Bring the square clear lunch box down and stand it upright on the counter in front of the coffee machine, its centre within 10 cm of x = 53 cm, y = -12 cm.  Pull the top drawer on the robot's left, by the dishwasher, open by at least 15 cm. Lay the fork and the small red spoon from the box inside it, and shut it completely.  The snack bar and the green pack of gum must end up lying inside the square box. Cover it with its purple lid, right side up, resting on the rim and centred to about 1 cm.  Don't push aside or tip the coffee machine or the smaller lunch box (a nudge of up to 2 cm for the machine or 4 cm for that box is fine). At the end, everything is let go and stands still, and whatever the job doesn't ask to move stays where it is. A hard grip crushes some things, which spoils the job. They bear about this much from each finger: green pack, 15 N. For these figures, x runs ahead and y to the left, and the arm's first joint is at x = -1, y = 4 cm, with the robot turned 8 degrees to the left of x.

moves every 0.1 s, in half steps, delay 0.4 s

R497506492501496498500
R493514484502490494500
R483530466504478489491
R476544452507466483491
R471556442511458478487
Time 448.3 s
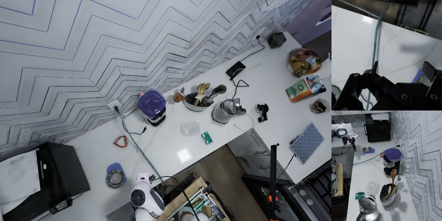C572 R466791221502600506429505429088e550714131

R470562439511452477493
R468564438511450477488
R469562441511450477493
R469562443511450477488
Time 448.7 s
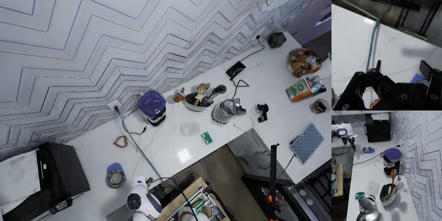C572 R463796214508599507439510421077e549714132

R469560443511450477493
R467562442511450478488
R467562442509450478494
R464562443509450478487
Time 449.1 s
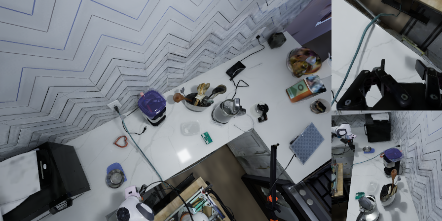C572 R459806203517597515461520410063e548714133

R464562443509450476492
R464564443511450477487
R464568443512450479493
R472550461508464486495
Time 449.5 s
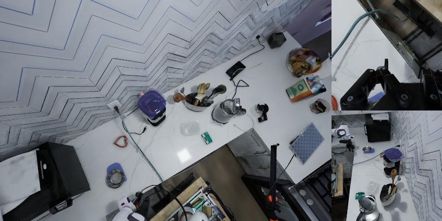C572 R454815193524594524486528405051e544713135

R479556470513468490495
R482564476517470494495
R485564477519472496500
R492578477522474500500
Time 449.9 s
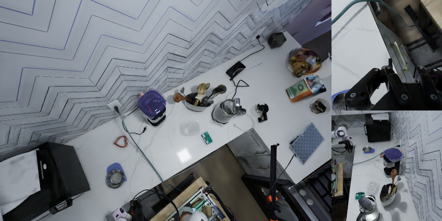C572 R450825184528590535513532406037e538712138

R496584483525476503500
R498582489526480506500
R503588493526482510500
R503592497526484515500
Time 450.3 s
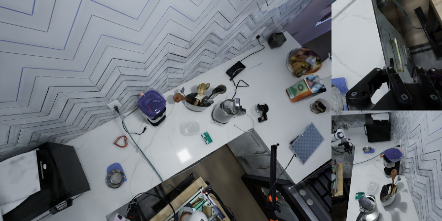C572 R448834180525585546527539412032e532712140

R502572501519488512500
R504570501516492513500
R501562503515492512500
R499558504515492512500
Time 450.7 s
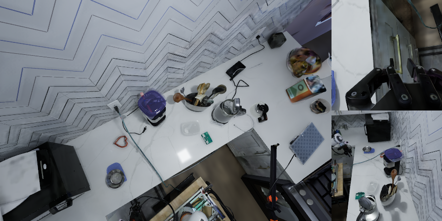C572 R448846179517578560535553422032e525712143

R502554501513494511500
R501546503512496509500
R500536504512498507500
R499526504510498506500
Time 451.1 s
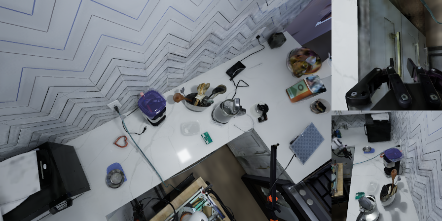C572 R450856179509573568536561430032e516713148

R497520503510498506500
R493516502510498506500
R491514501510496506500
R489514500510496506500
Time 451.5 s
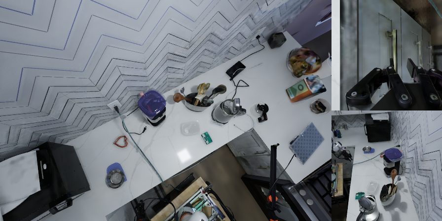C572 R451863180505570571535565433032e509716153

R489510500509498505500
R489504500507498503500
R489498502506498502500
R487494501505498504500
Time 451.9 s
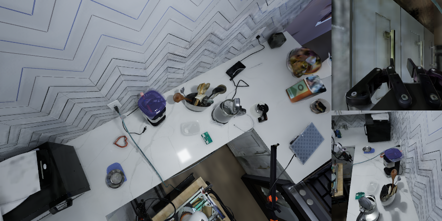C572 R452866180503568573535568436032e505717156

R489492502505500504500
R489492502505500504500
R490494503
R493498502
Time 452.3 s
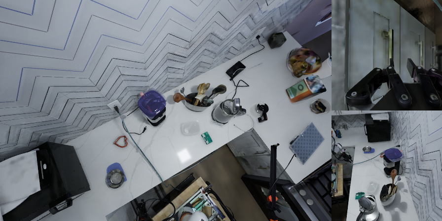C572 R452867180502567574535569436032e503718158

hold
hold
hold
R502508511
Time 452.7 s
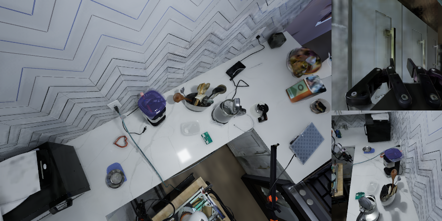C572 R450866180501566575534571438032e503718158

R502512522
R503526542
R504536555
R505540553
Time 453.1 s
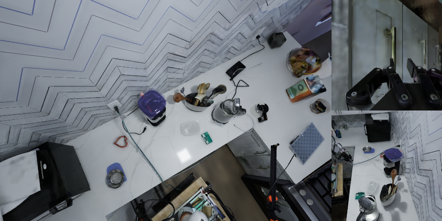C572 R450866180501566575534571438032e502719158

R506540545
R503538536
R503536531
R502530527
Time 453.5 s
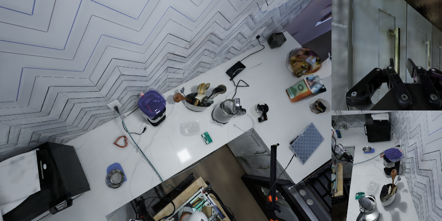C572 R450869187500564577534572440032e500720161

R502526522
R503518514
R502510507
R503506503
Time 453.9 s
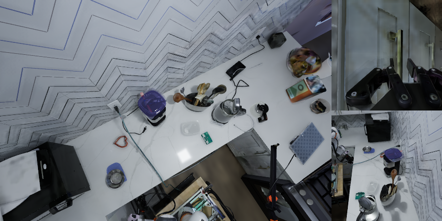C572 R451874192500565576534572439032e496723166

hold
R503502503498500499467
R505502504498500499467
R505502504498500499471
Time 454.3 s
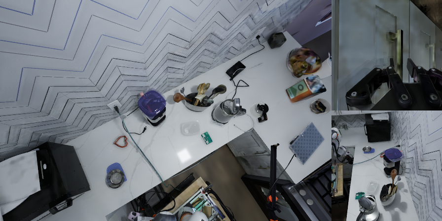C572 R450876194501565576534571439032e495725168

R504502501498500499481
R507502492498500499488
R512502485496500499488
R525502463495500496488
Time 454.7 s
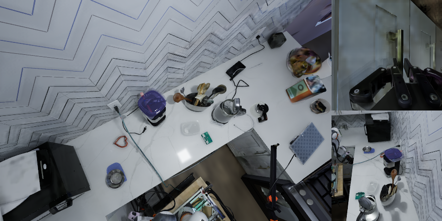C572 R450876194501565576534571438012e494725168

R537502439493500495490
R551502413491500495490
R564502392490500494490
R560502397489500496490
R563502394487500495490
R563502394487500495490
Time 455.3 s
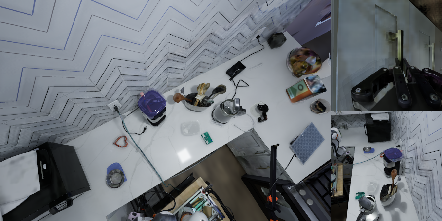C572 R452876192502566576534571438012e495724167

R556502406487500495490
R557502402487500495490
R559502398487500495490
R553502409487500495490
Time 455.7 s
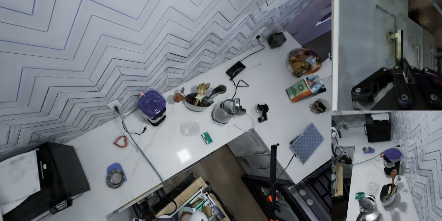C572 R458876180503568574536568436012e496723163

R553502407486500497490
R551502413488500498490
R547502418488500498490
R540502432490500498490
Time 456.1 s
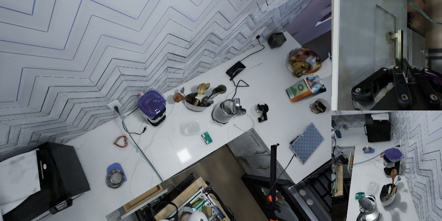C572 R464876169505570572537565434012e496722159

R537502439490500498490
R532502446490500498490
R530502451490500498490
R529502453490500498490
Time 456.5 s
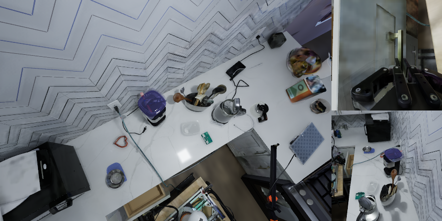C572 R469876160506571570538563432012e497721156

R528502455490500498490
R527502457492500499490
R527502457492500499490
R526502456492500499490
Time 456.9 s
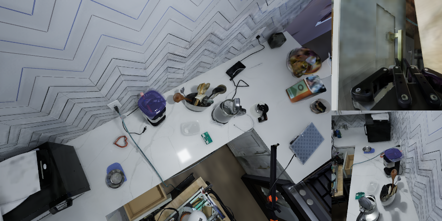C572 R471876156506572569539562432012e497721155

R523502462492500499490
R521502468492500499490
R518502471494500500490
R516502474494500500490
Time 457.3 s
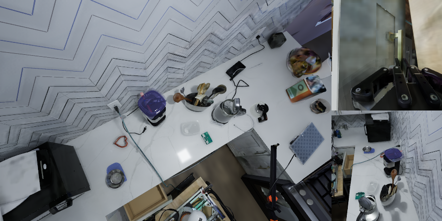C572 R473876153507573568539561431012e498721154

R516502474494500500490
R516502474494500500490
R516502474494500500490
R516502474494500500490
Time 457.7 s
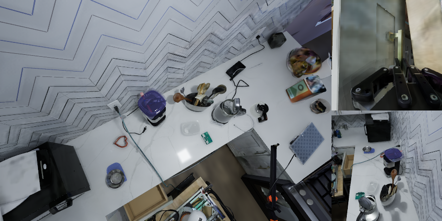C572 R473876153507573568539561431012e498721153

R521502469494500500490
R523502464494500500490
R525502458494500500490
R526502456494500500490
R523502462494500500490
R521502468494500500490
R517502472494500500490
R516502474
R516502474
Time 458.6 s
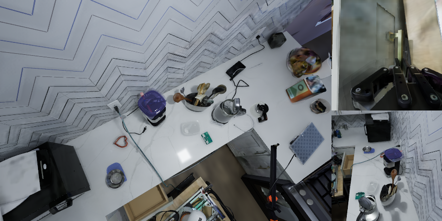C572 R475876150506573568539561431012e498720153

R516502474
R516502476
R514502482
R514502482
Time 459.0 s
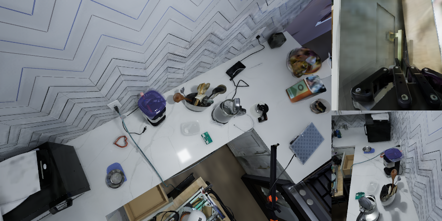C572 R475876150506573568539560431012e498720152

R514502482
R514502482
R514502482
R514502482496500500514
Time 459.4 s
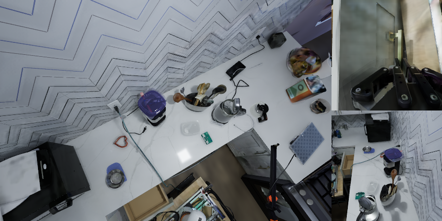C572 R475876149506574567539560430012e498720152

R512500481496500500514
R512500481496500500514
R511502477494500498506
R510492463494500498500
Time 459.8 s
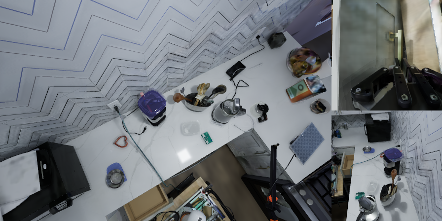C572 R475876149506574567539560430012e499720152

R508480452494498498500
R503460443491496496500
R497442437489494496500
R487432452488494498500
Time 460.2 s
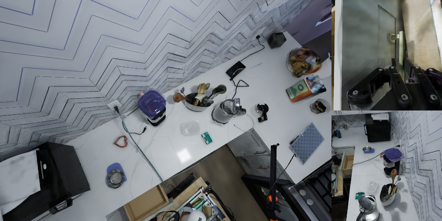C572 R476875150507574567538561430026e501719150

R477424489492494499500
R470412516492494499500
R468404526492492499500
R463378522487492499500
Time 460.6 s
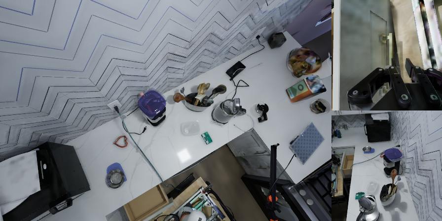C572 R478871139512578562539554425026e510716145

R462358515482492497500
R464340520479494494500
R469330524475496492500
R472338549475504497500
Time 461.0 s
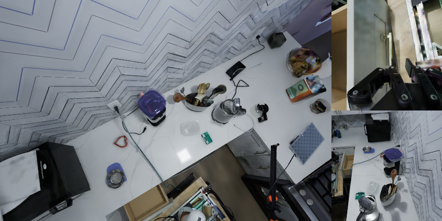C572 R476860138515582555541546421026e533713135

R476350572476512501500
R482370600478518507500
R487386617479524509500
R487396628480526512500
